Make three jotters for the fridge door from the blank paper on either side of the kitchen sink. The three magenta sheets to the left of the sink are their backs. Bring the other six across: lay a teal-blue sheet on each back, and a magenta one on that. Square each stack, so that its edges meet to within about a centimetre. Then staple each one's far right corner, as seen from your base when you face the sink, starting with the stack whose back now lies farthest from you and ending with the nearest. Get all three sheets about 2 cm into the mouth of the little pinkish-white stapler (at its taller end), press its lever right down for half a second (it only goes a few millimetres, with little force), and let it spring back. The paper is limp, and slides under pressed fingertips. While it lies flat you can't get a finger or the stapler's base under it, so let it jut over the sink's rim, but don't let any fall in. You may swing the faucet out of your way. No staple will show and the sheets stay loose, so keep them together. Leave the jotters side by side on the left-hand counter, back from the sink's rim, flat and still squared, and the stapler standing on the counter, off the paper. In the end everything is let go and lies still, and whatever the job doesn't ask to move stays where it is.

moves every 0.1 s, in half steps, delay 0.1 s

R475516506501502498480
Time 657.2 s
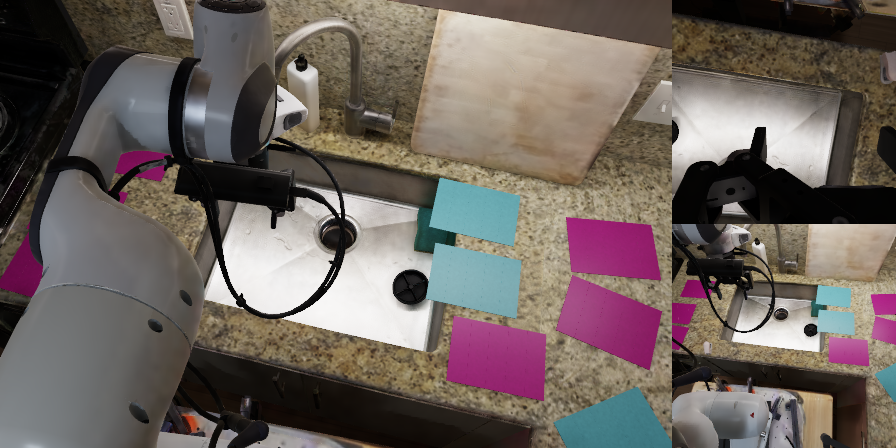C563 R467679347492597477401493509079e457600244

R452532512503502499480
R437542517504504498483
R422550522506504499492
R418554524506506499500
R424548523507506500500
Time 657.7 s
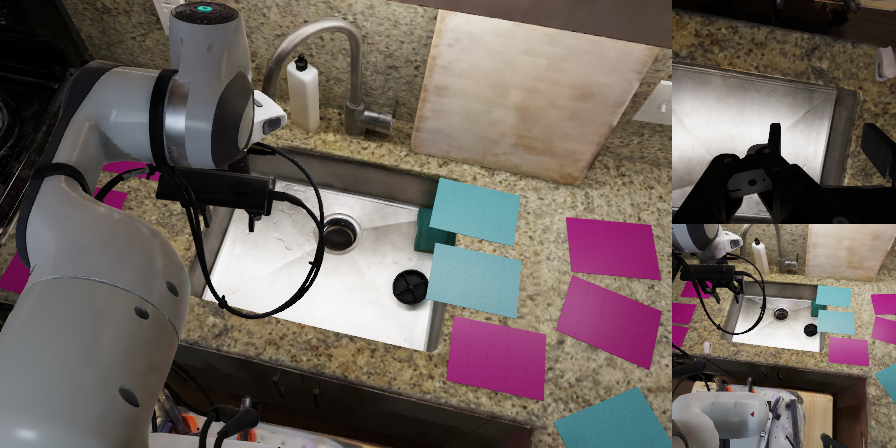C563 R459685349493597478400495508060e457600245

R425550528507508500500
R425550533507508500500
R432544533506508499500
R432546540506508499500
R431546549504508500500
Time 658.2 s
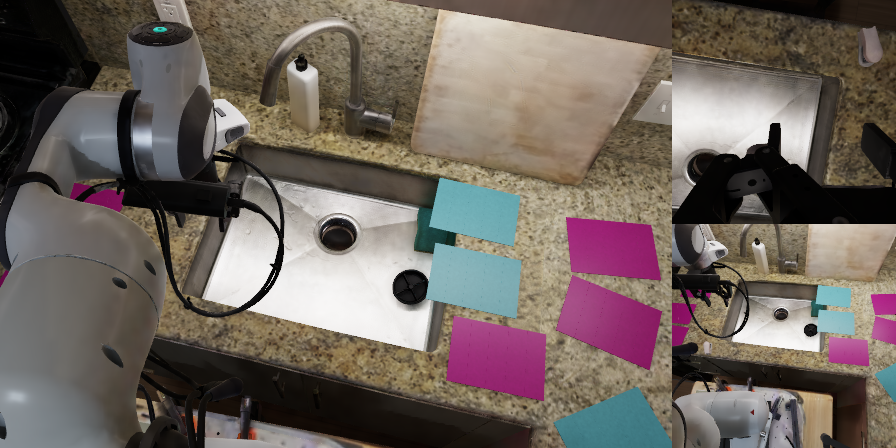C563 R446693354494598482401496510060e456599249

R438542549504506500500
R439542556504506500500
R439540566504506500500
R443534568503506502500
R441536574503506502500
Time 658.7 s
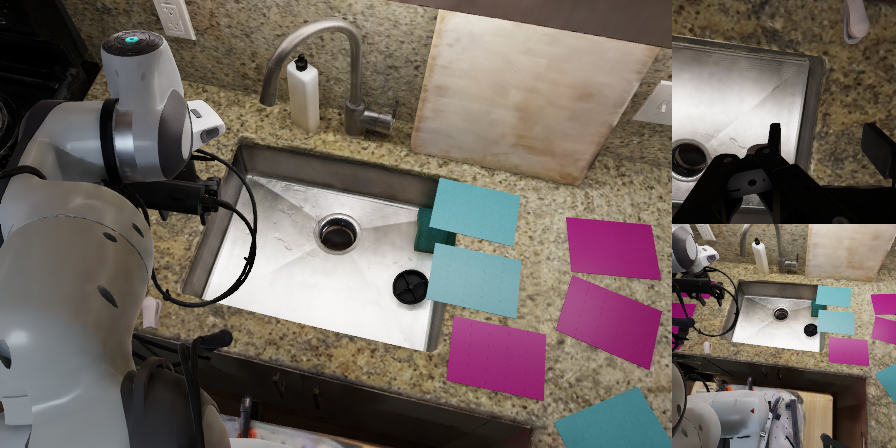C563 R436702362496599485401497511060e455599258

R441538579503508499500
R443536575503506499500
R442538577503506499500
R444540581504506498500
R452536576505506496500
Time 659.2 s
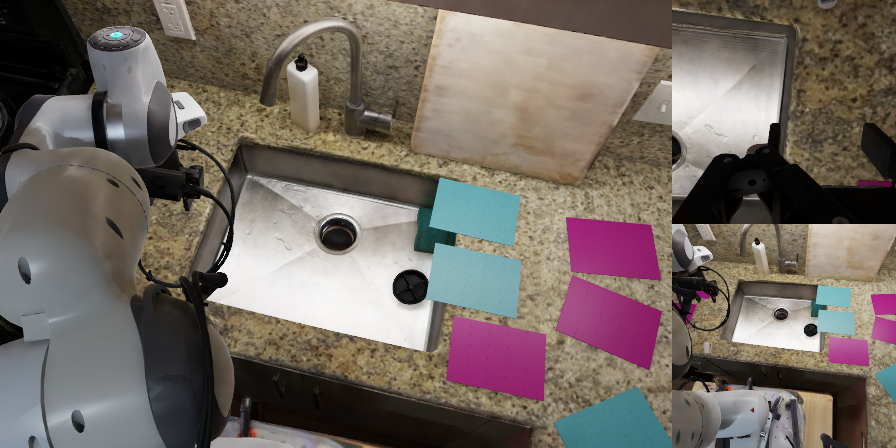C563 R426709373494599488401496513060e454600271

R451538578503504495500
R449540581503504495500
R451538578503504495500
R449540581505504496500
R448542583505504496500
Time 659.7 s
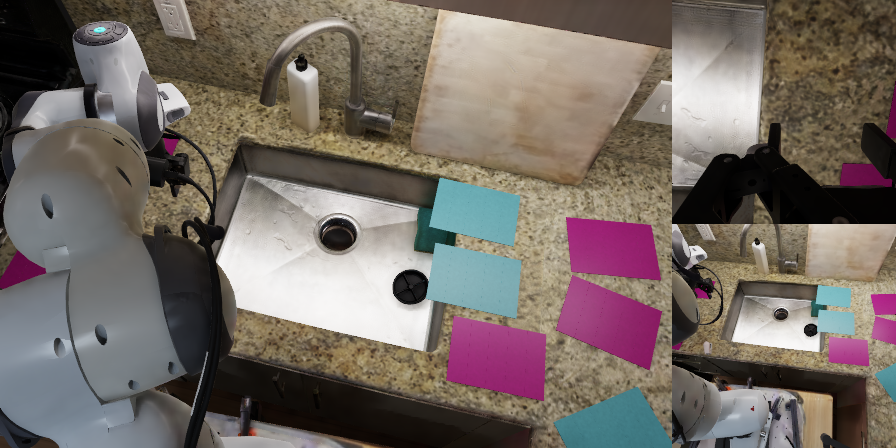C563 R418716384495599490401497515060e453603285

R451538578505504496500
R449540581505506496500
R447542585505506496500
R450540579505506496500
R448542583505504496500
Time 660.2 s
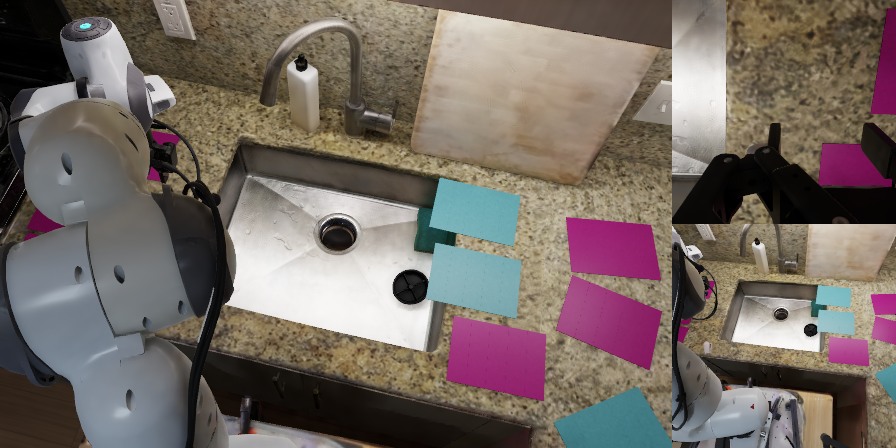C563 R409723396496600492401497517060e451609298

R447544585505504496500
R451540581505504496500
R449542584505506496500
R450544587506506494500
R455542583506506494500
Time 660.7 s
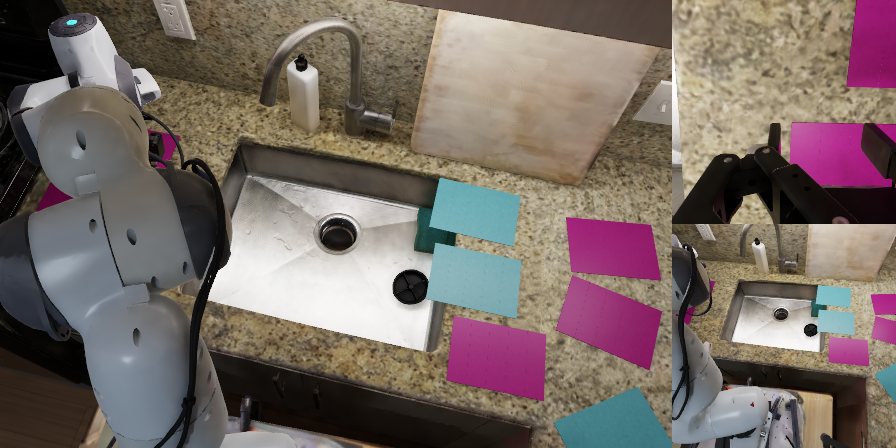C563 R399730407496600494402497518060e447618310

R454544584506506494500
R455544583506506494500
R459542580504504493500
R470530562503504495500
R477526554502504494500
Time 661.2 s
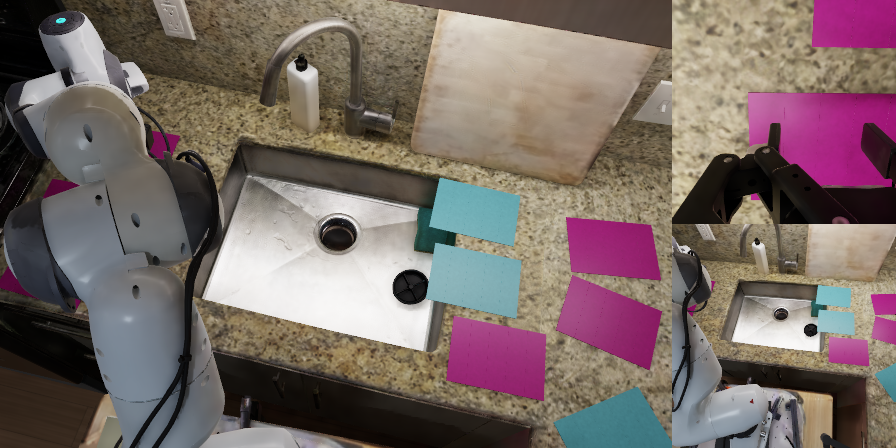C563 R390738419497600498402497519060e443628319

R483520546502504494500
R485516543503504492500
R487514539503504492500
R489514533501504491500
R493512529500504493500
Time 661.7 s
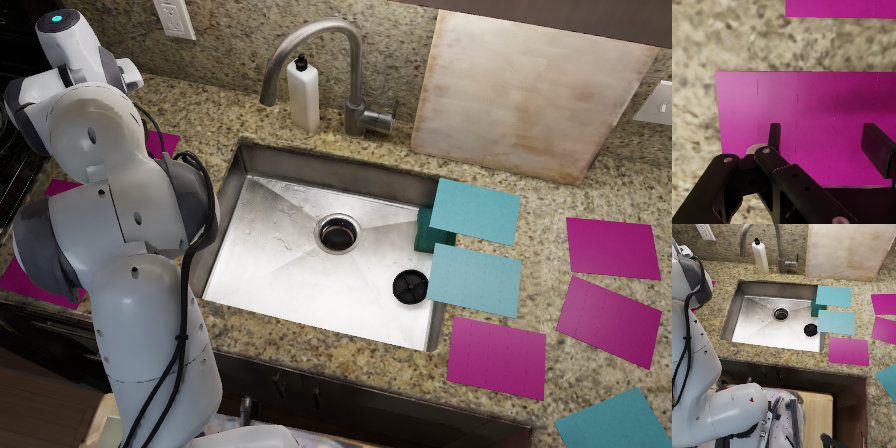C563 R386741425497600499402497520060e439636324

R495512527500504493500
R496512526502504494500
R496510526503502492500
R499508521503502492500
R502506515501502491500
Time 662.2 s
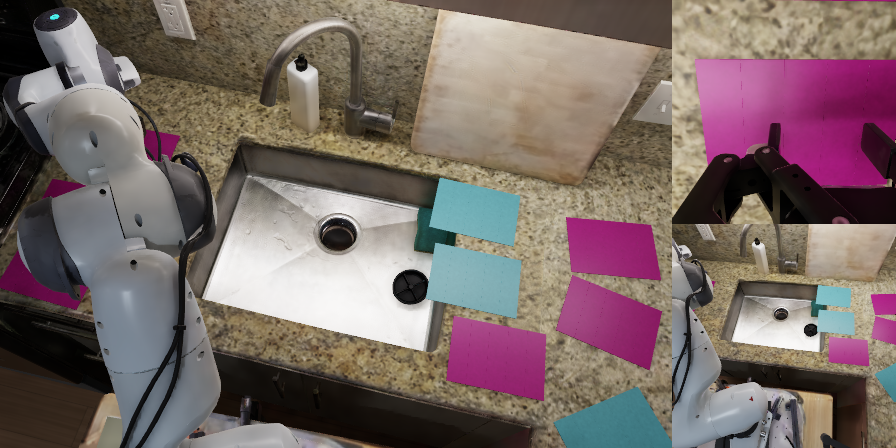C563 R384743429497600500402497521060e438640326

R504504512500504493500
R508502510500504493500
R508500510500504493500
R507500507500502493500
R506500506
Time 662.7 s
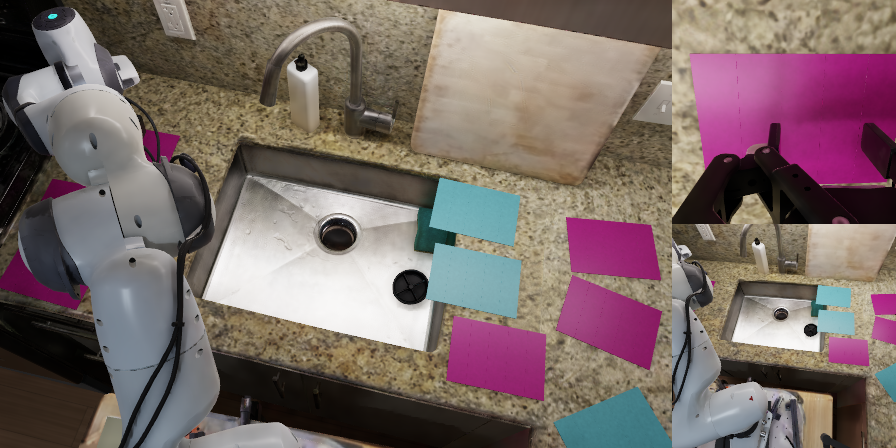C563 R384744430498600500402498521060e437642327

R502502504
hold
hold
hold
hold
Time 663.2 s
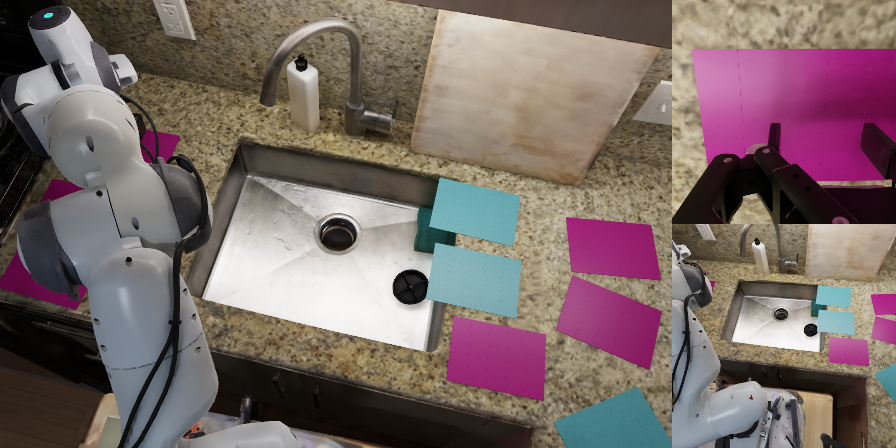C563 R384744430500600500402500522060e436644327

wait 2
R499512502
R498528503
R496542507
R495552511
R494552513
R493548515
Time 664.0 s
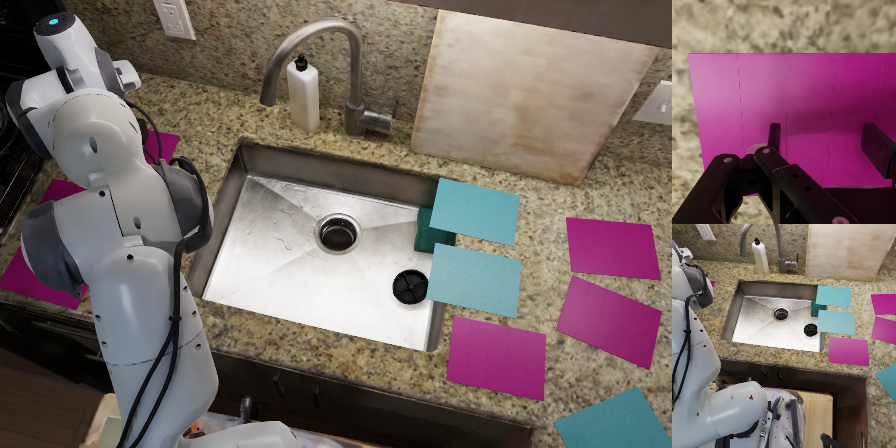C563 R384749430501600498402501522060e435646329

R491542514
R493536512
R494536510
R495534508
R520534506503508502500
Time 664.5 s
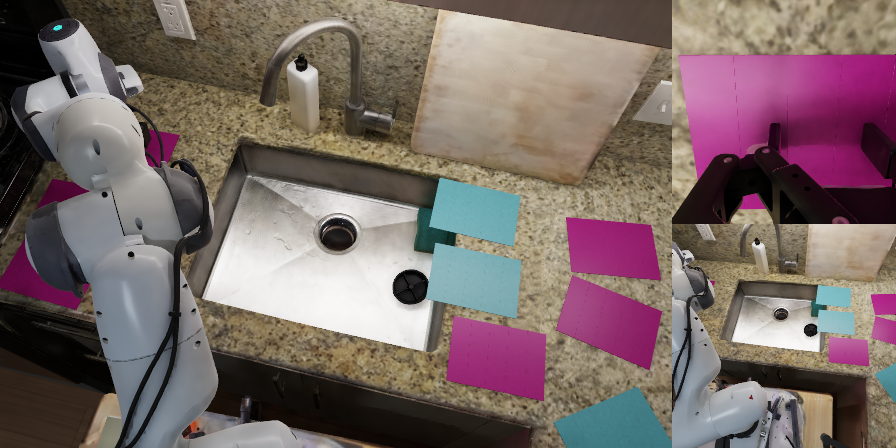C563 R384752431501600498402501522060e435649330

R544534502503514502500
R569534496503520502500
R588532487502522501500
R605530476499524502500
R612528469497524501500
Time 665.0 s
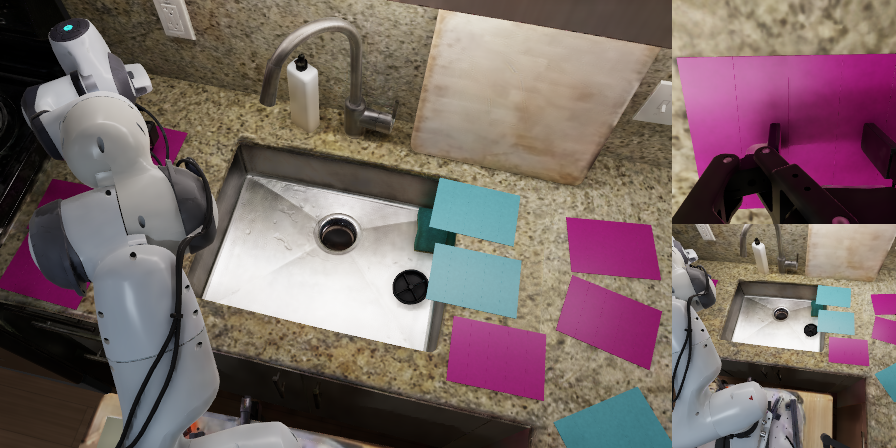C563 R390752434501600501404500530060e437647329

R612524462496524502500
R609522455496526502500
R604524452496526502500
R600524450496526502500
R598526451495524504500
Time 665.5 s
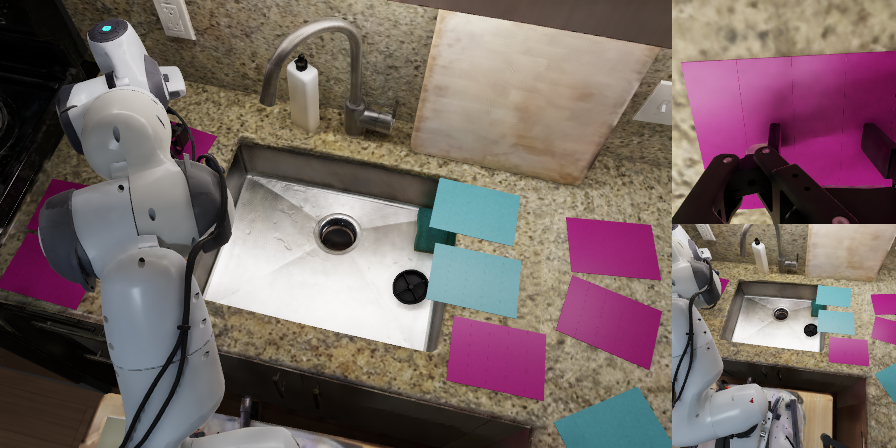C563 R407752434502600502410501543060e443641328

R595522451495524504500
R574524454495518504500
R567522455496516502500
R556522457498516503500
R550522458498514503500
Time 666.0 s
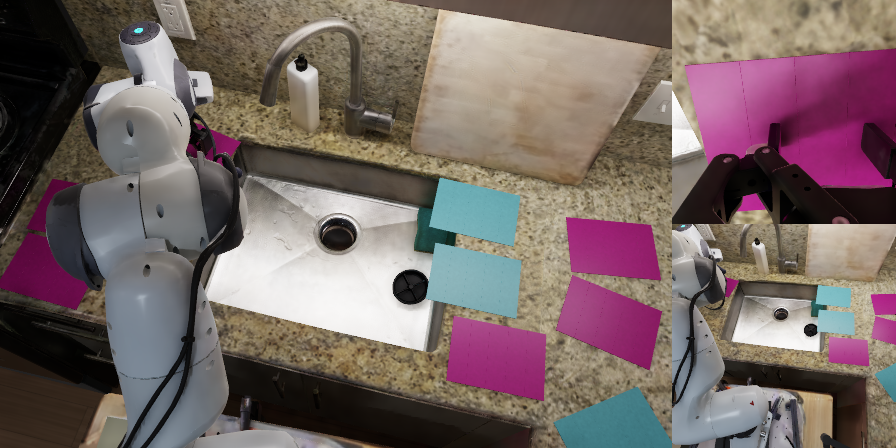C563 R420752432502600501415501553060e447636326

R547520459497514505500
R538522462497510505500
R532518464497508505500
R529518466497506505500
R526516467497504505500
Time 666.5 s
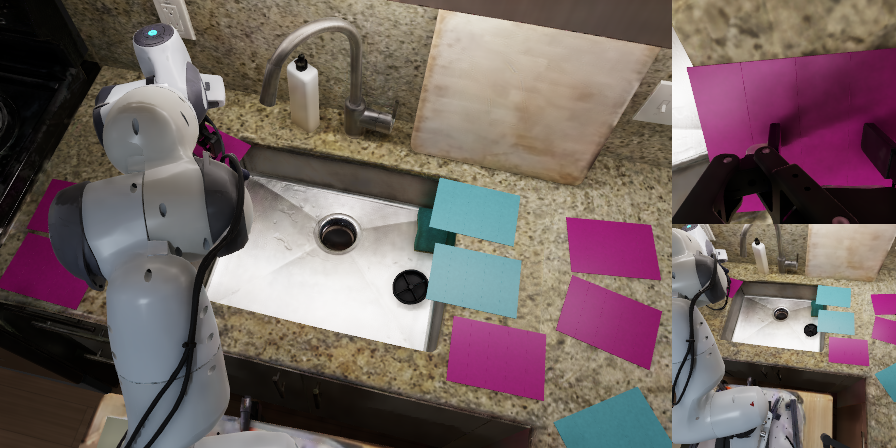C563 R426752431502600501418501557060e449634325

R528516468
R529514469
R529514469
R522514469
R516514470
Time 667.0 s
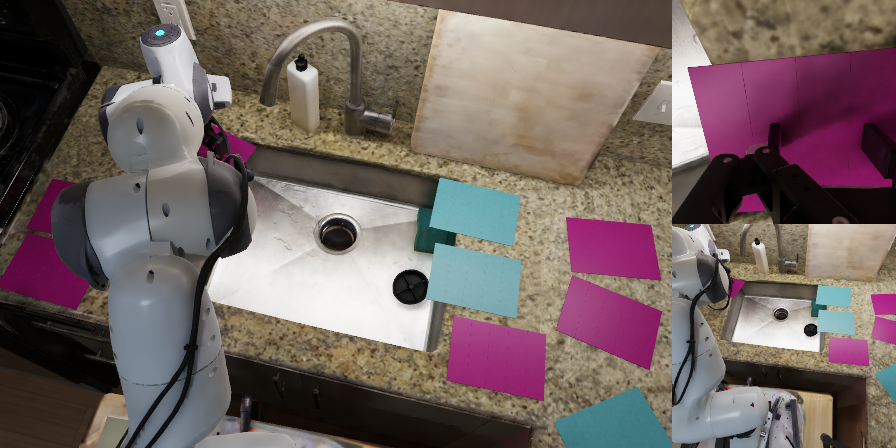C563 R429752430502600501419501558060e450633325

R511514471
R508514472
R500500500500500500500
hold
hold
hold
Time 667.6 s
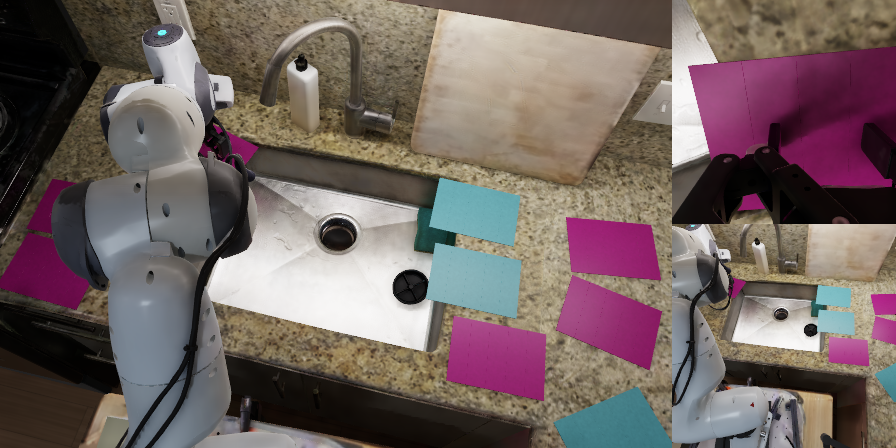C563 R430752430502600501419502559060e450633325

R498502496
R497502498
R497502498
hold
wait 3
R497508498498500506500
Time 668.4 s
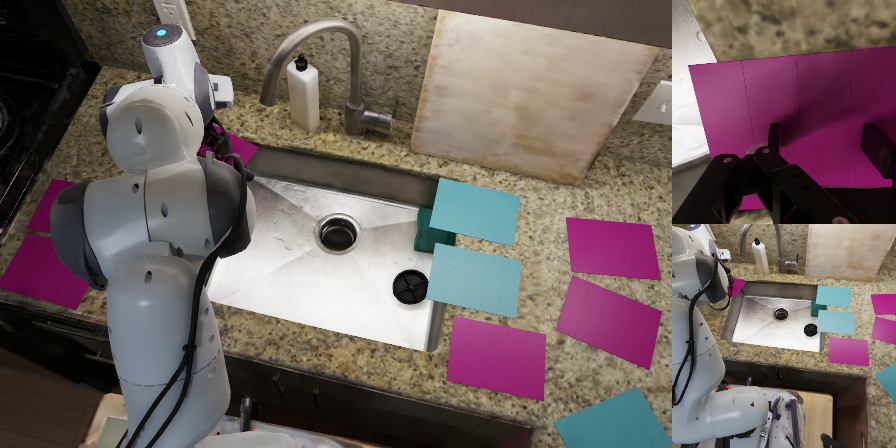C563 R430752430503600501419502559060e450633325

R498516499499500509500
R501518498499498509500
R503518499500498507500
R503518488501500506500
R504518479501502503500
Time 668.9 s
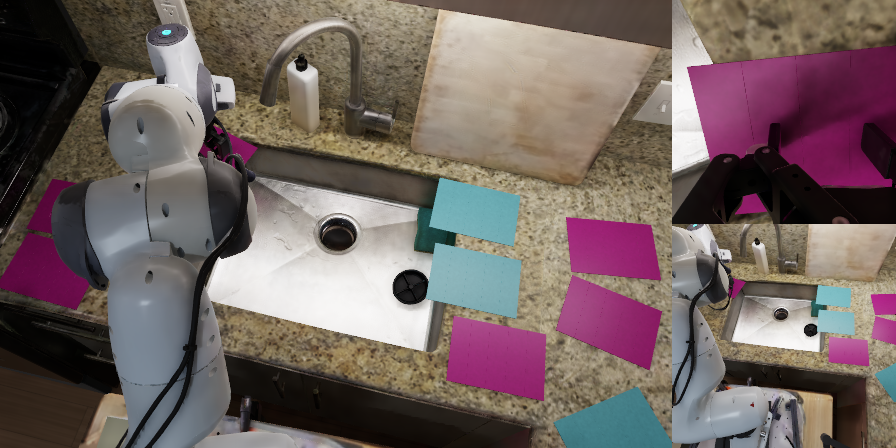C563 R429752430500600500420500560060e450633325

R505518473
R507516471
R505516465501504503500
R507514459501506503500
R508514453501508503500
R509512449499508502500
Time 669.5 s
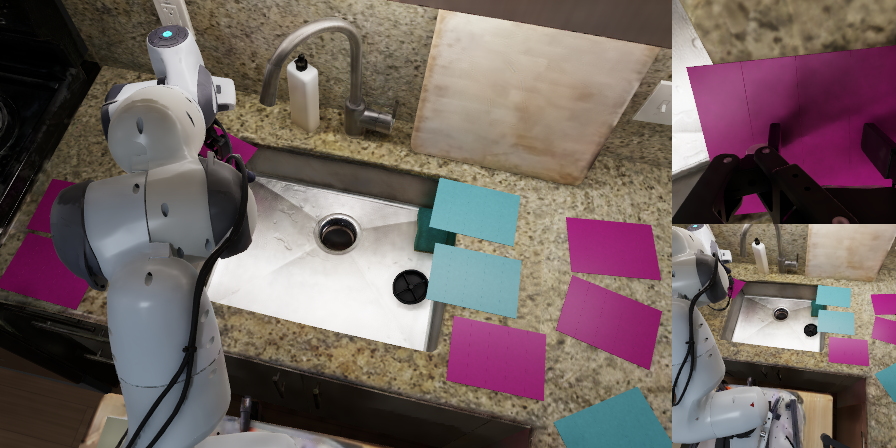C563 R429752429499600501420499560060e451632324

R509512449499508502500
R509512456499506502500
R507512462
R507512467
R507512471
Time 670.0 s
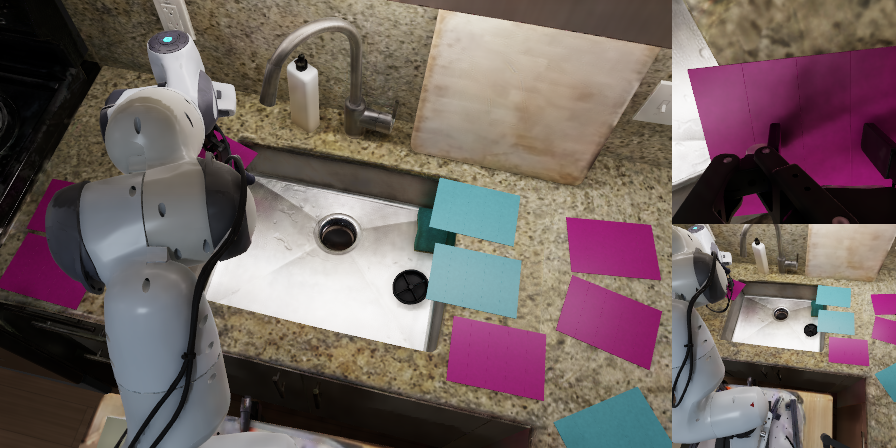C563 R430752426499600501421499562060e451630323

R500500500500500500500
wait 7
R500476500
R500450500
R500426500
R502408497
R504422493
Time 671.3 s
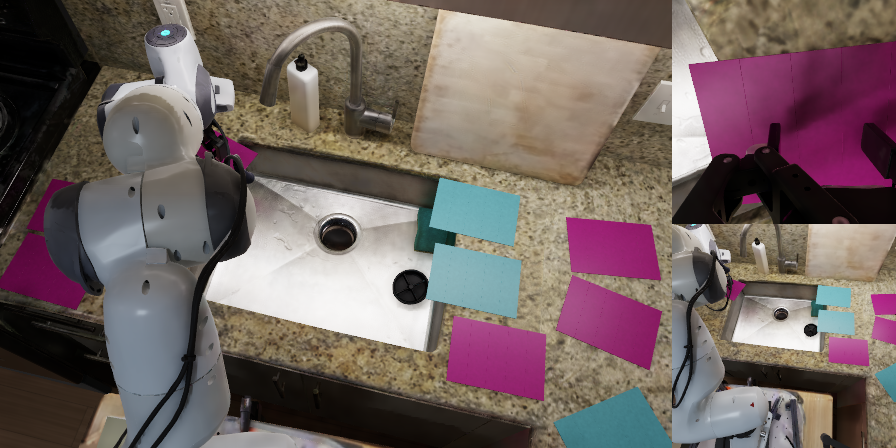C563 R429748427499600500421499562060e451629322

R504446490
R505472489
R503488488
R503492488
R502492489
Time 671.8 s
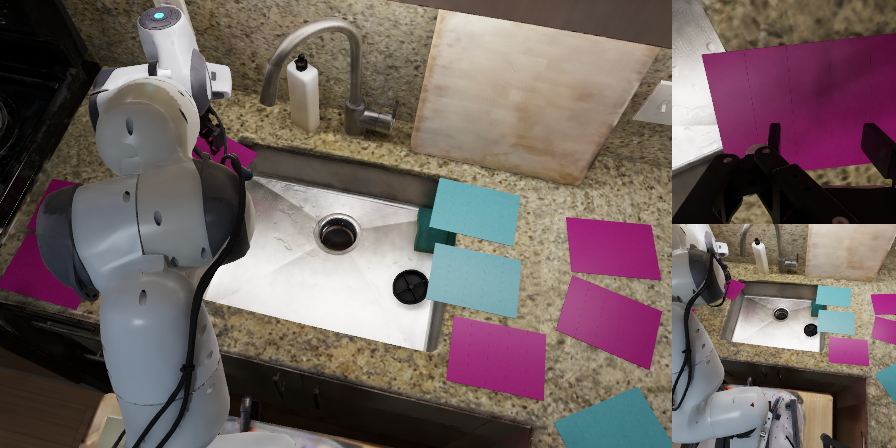C563 R430741427499600501421499562060e451626319

R502492489
R502492489
R504492490
R502494494
R500496496
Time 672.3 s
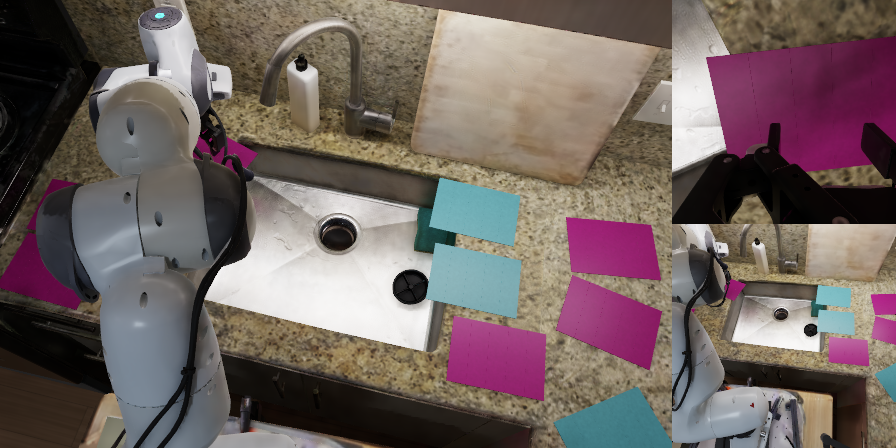C563 R430740426499600500421499562060e452626319

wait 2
R501502503
R500502504
R500502504
R500502504
R500502504
R500502504
R500502504
R500502504
R500502504
R500502504
R500502504
R500502504
R501502503
R479504499500496500500e492502502
R424510482500486500500e471504498
R347516458498472499500e439504492
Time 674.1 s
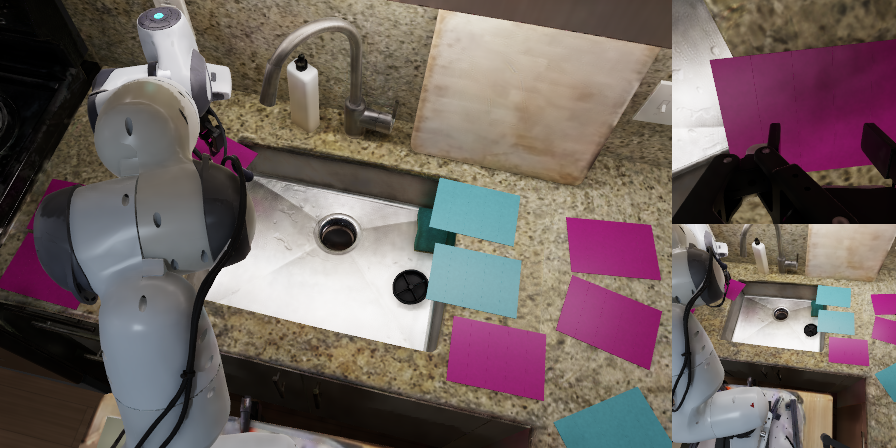C563 R429739426499600501421499561060e450625318

R268524425498456499500e406504481
R308520433499464497500e420502480
R290522410499458497500e409500471
R294522391501456498500e407500460
R289524374501452498500e403498451
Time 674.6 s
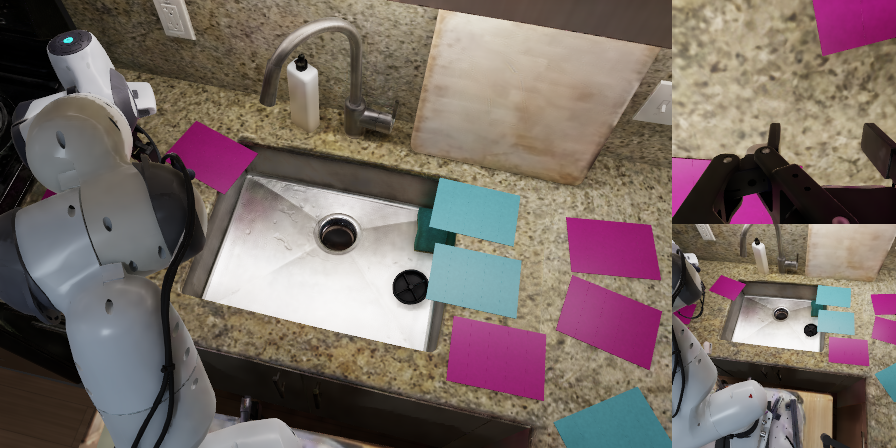C563 R391743413499600500409499542060e438625315

R305522367501452498500e410498448
R360516395499462497500e432498457
R432508443500478500500e462498474
R486502484500490500500
R516500508
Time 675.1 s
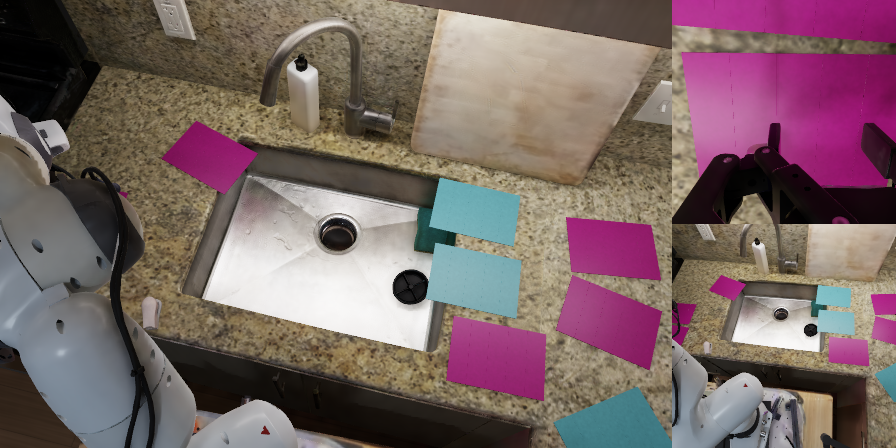C563 R359746392501600500402501520060e424626308

R518500509
R510500504
hold
R500500496
R500500496
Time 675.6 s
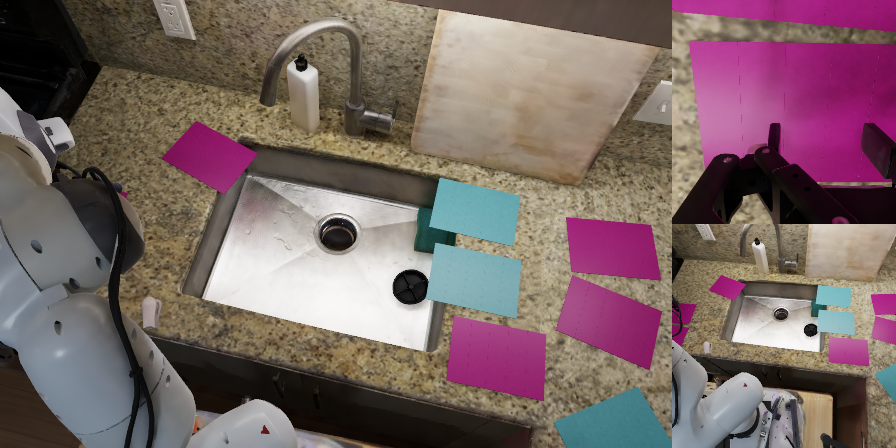C563 R361746393500600500402500519060e424626308

R500500496
R499498497
hold
hold
hold
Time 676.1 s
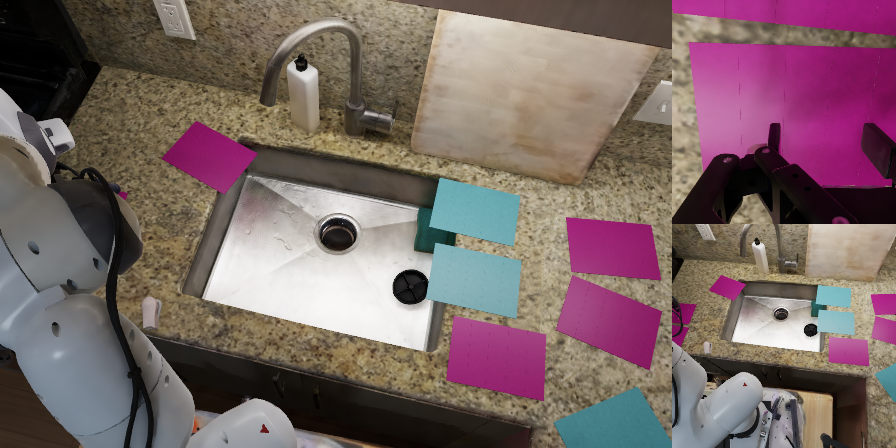C563 R361746393500600500402500518060e424626307

hold
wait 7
R493518500500504500500
R485536505500506500500
R485546505500506500500
R486552508500506500500
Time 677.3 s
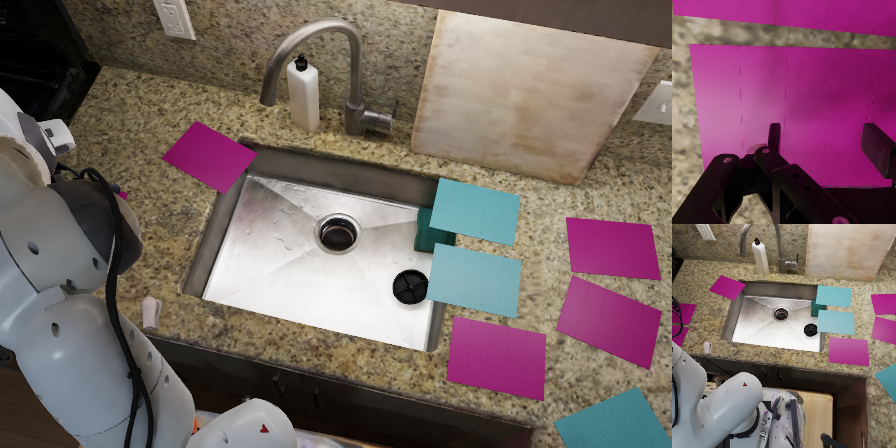C563 R361747393500600500402500519060e423626307

R487554509
R488552511
R488542511
R487530513
R515530510502510501500
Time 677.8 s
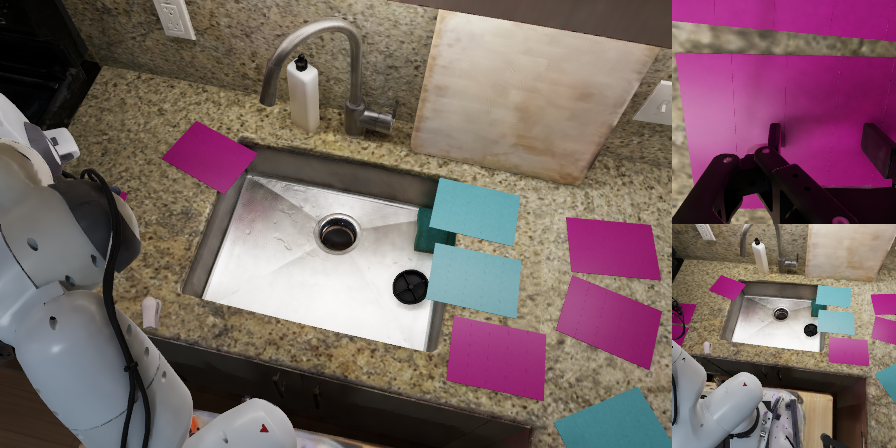C563 R361752392500600499402500519060e422628309

R542532508500514500500
R569532503500516500500
R594530498501518498500
R610530491499520497500
R617534484498520496500
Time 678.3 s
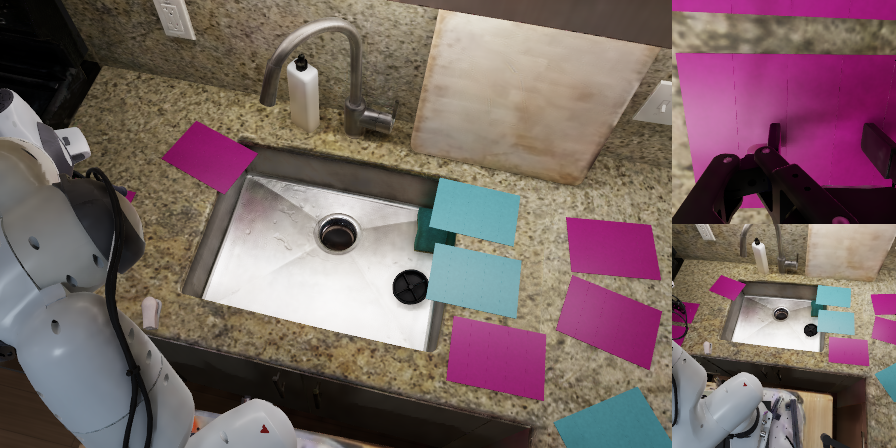C563 R367752394499600501403498525060e424626308

R615534478497520498500
R613532475497518498500
R613530472495518497500
R614526470495518497500
R611524471495518497500
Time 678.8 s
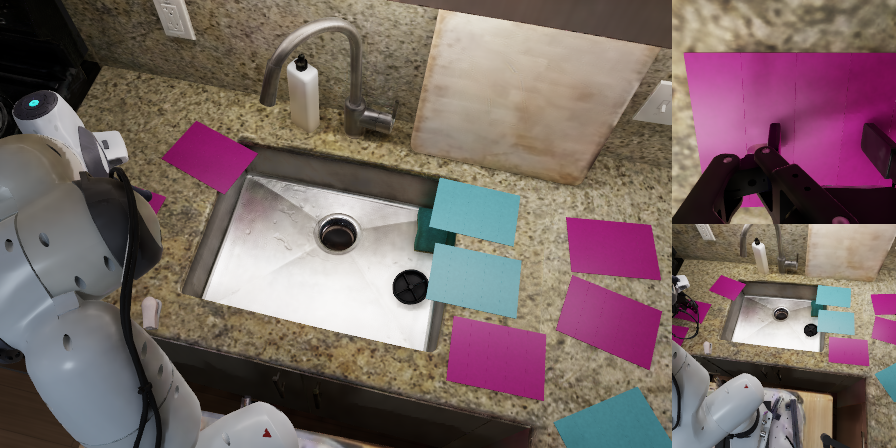C563 R384752393499600501406498535060e431620306

R609520474497516498500
R606522475497516498500
R603524475497514498500
R602526477498514499500
R597526478498512499500
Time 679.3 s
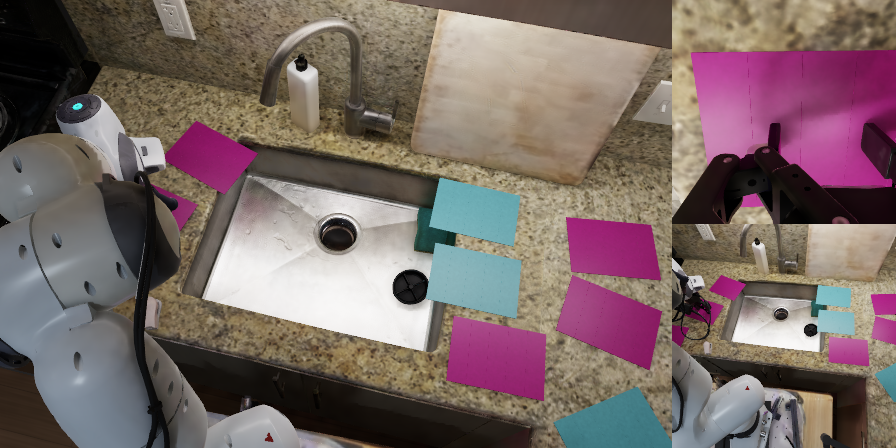C563 R402752391499600501411499546060e437616303

R575520479498510499500
R568522479497508498500
R558522483497506498500
R552522485498506499500
R548522488
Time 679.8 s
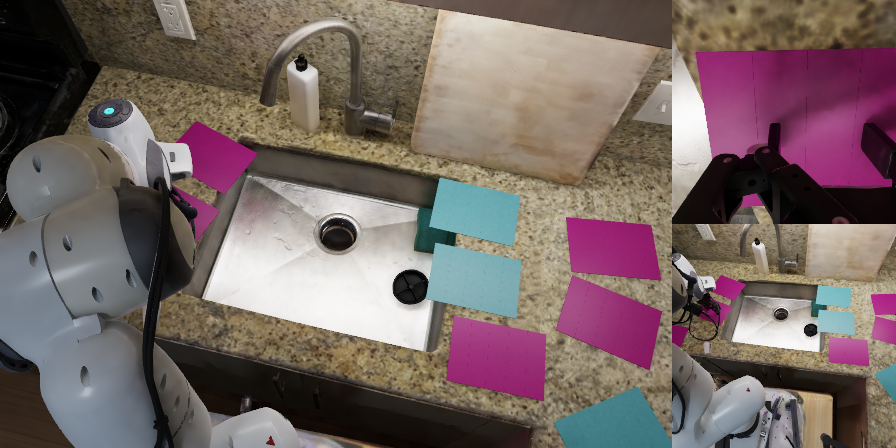C563 R414752389500600501414499552060e441613301

R540522490
R537520490
R534522491
R530522493
R530522493
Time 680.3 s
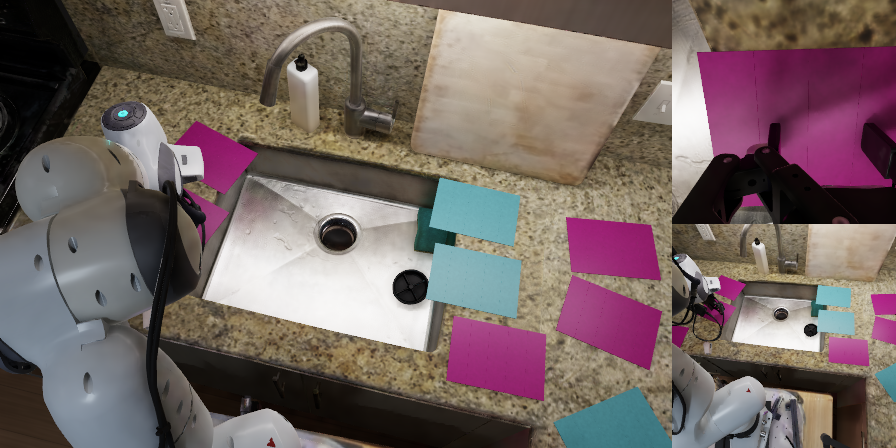C563 R419752388499600501415499553060e442612300

R532522494
R532522494
R527522495
R522520495
R517520496
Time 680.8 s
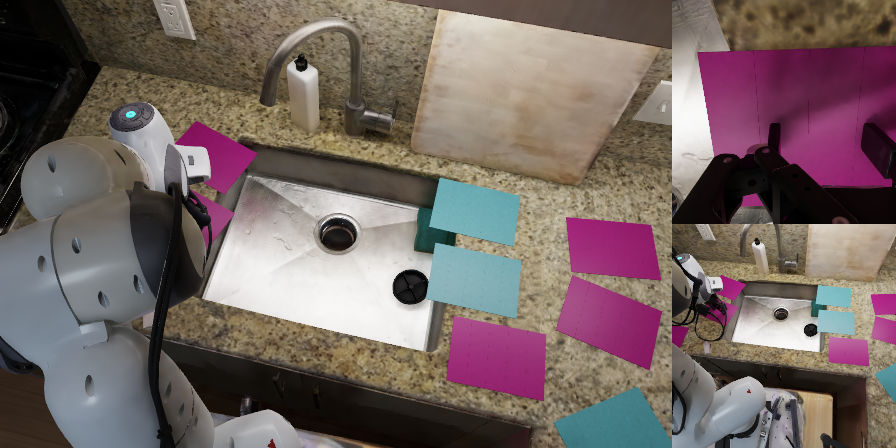C563 R422752388499600501416499554060e443611299

R514520497
R500500500500500500500
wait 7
R499476502
R499450502
R499426502
R501410498
R504428498
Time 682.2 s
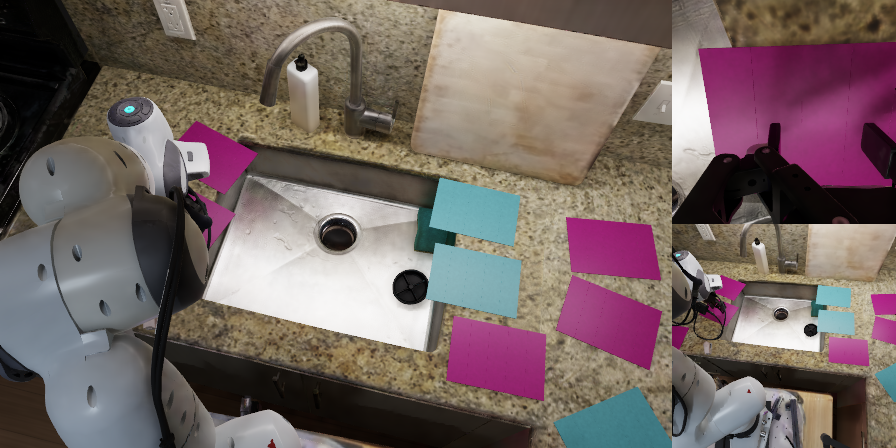C563 R421747388498600502416498554060e445610297

R507452497
R508478498
R511494498497500493500
R511500498497500493500
R510500499497500493500
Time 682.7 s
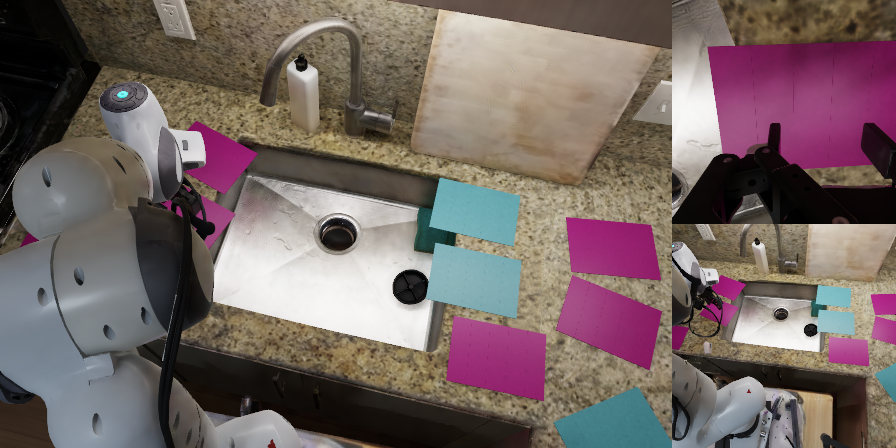C563 R421740388497600502415497553060e447607293

R507498500
R503498502
R500496504
R497496505
R497496505
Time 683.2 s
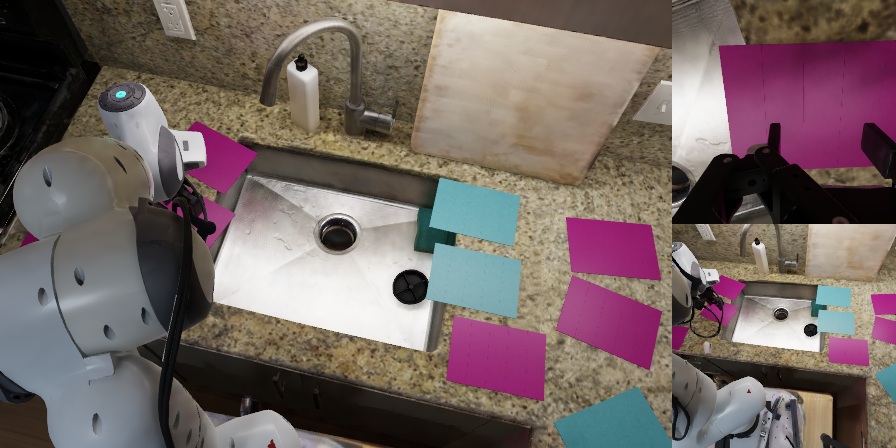C563 R422740387500600501415499553060e447607293

R497498505
hold
hold
hold
hold
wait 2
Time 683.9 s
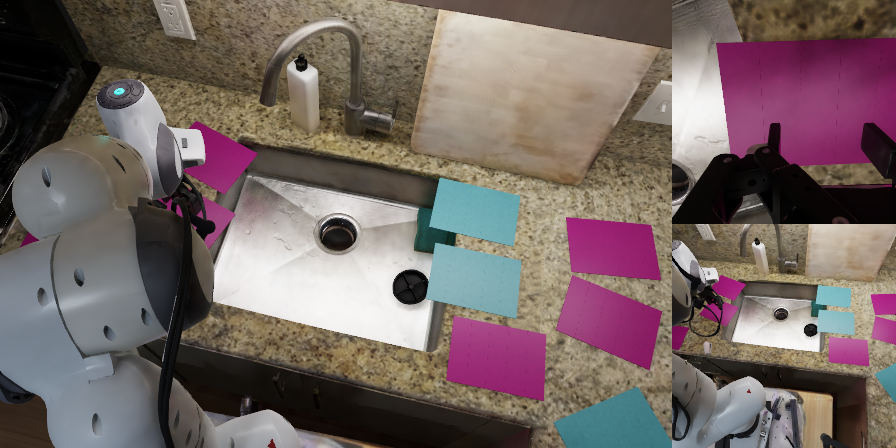C563 R422740388500600501415499553060e447607293

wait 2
R500502500e500500500
R498502499500496500500e500500500
R498500496502492501500e501498498
R497498493502486501500e502498494
R495498490502478501500e503496492
R495496485502472501500e505494489
R496494481500466500500e507492485
R496494476499462502500e507490481
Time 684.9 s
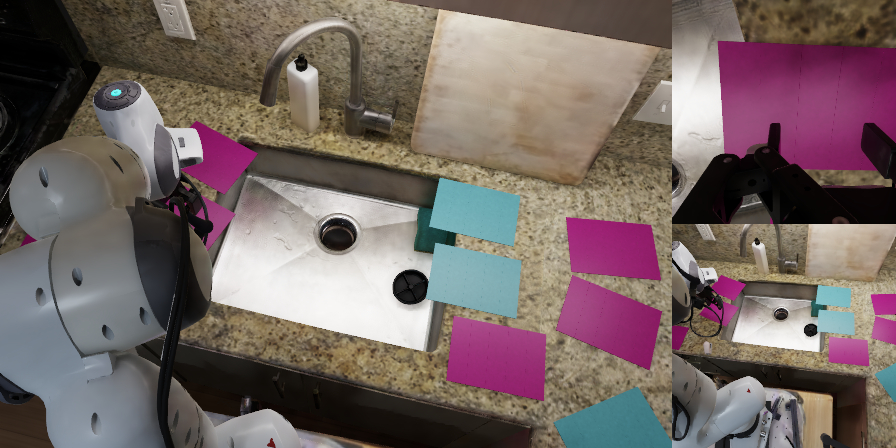C563 R421740387500600501411500546060e447607292

R493492470499456502500e511488476
R492488464501450503500e512486470
R491486459501446503500e515482465
R491482454501442503500e516480460
R491480451501440503500e518480457
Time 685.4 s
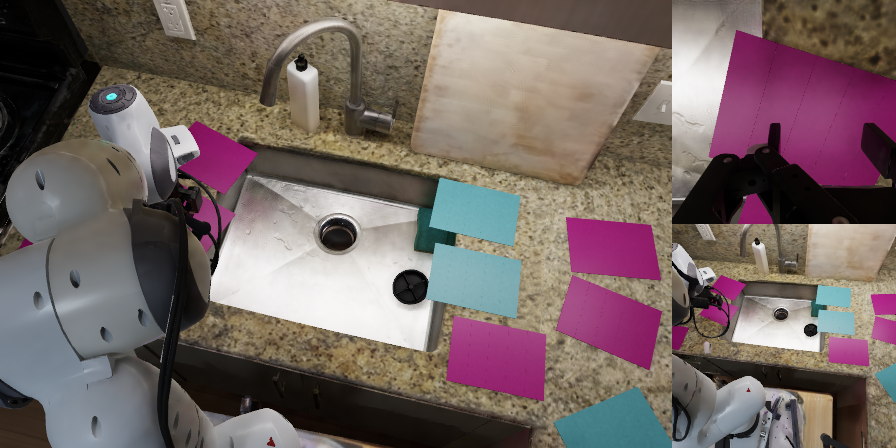C563 R420740385501600500402501520060e446607291

R490480449501436503500e519480455
R490480449501432503500e520480453
R491480447501428503500e520480453
R492480445502426504500e521480452
R491480442502422504500e522480450
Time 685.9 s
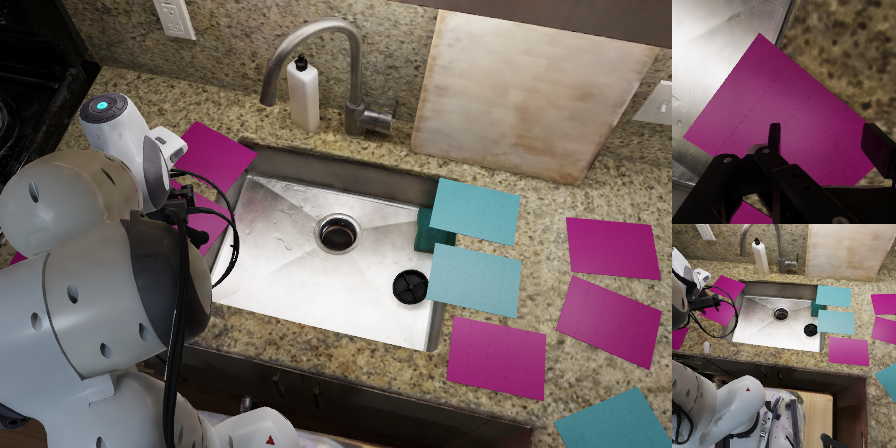C563 R417739379500600499402500481060e448605287

R491480442502420504500e523480448
R491480442502418504500e523480448
R491482442503416502500e523482448
R492482441503416502500e524482447
R492482441503414502500e524482447
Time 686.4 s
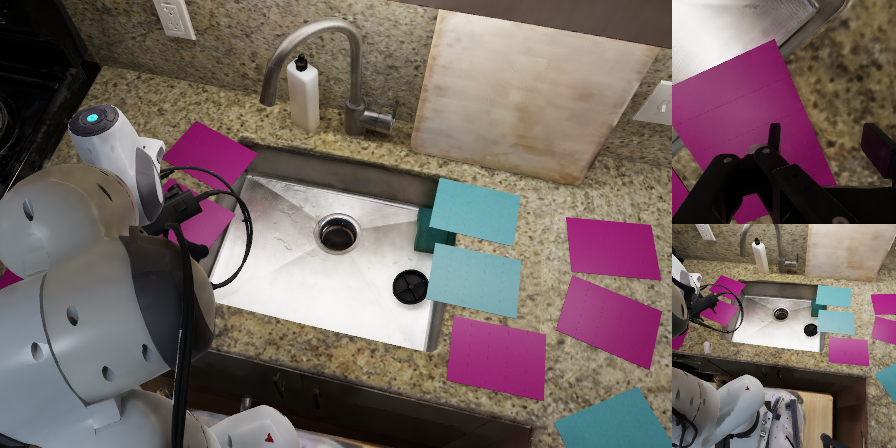C563 R415738371500600499422499437060e449603282

R494482439502412504500e525484445
R495482440504412505500e526484443
R497482441505410503500e526486443
R497484441505410503500e526486443
R499484442505410503500e526486443
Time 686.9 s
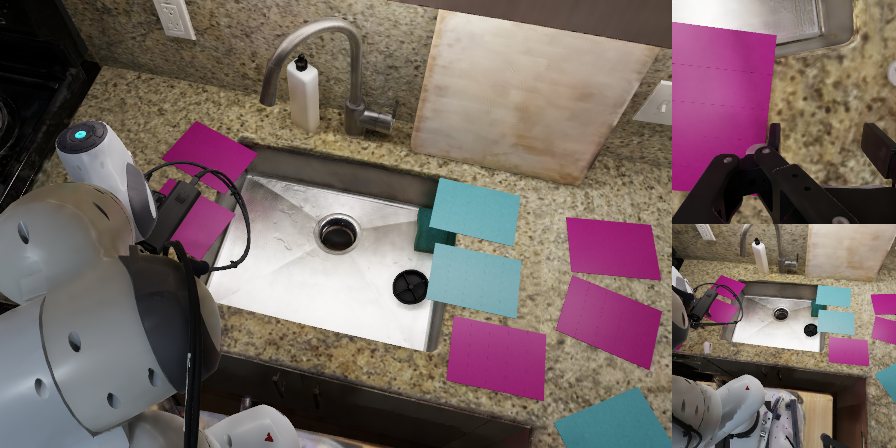C563 R413737363500600498465498406060e452601277

R500484443505412503500e526488443
R499484445505412503500e526490443
R501486446505412503500e526490443
R501486446505412503500e526492443
R501488446505414503500e526492443
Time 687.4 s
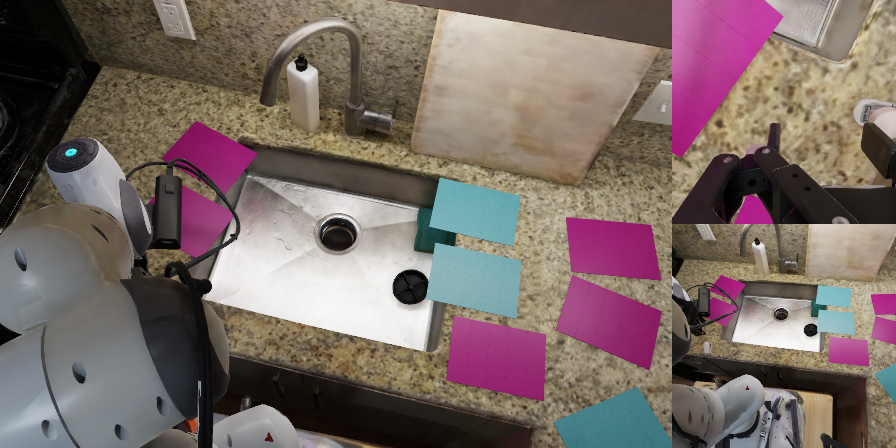C563 R412736354500600498518498402060e454600271

R501488446505414503500e526492443
R503488447505416503500e528494444
R503488450505418503500e528494444
R505488451505422503500e528496444
R504490453505424503500e528496444
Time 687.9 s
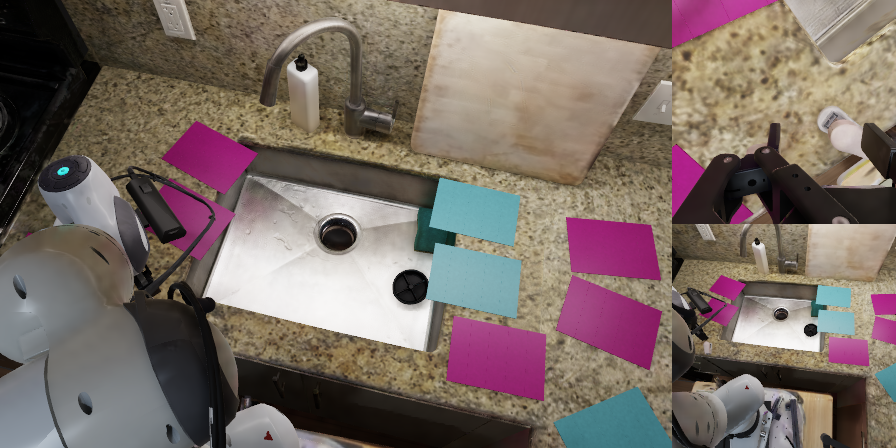C563 R412736347500600497564498423060e456599266

R506490454505426503500e527498446
R506490457505428503500e527498446
R505490458507432504500e526498448
R506492461507436504500e526500448
R507492462507438504500e525500449
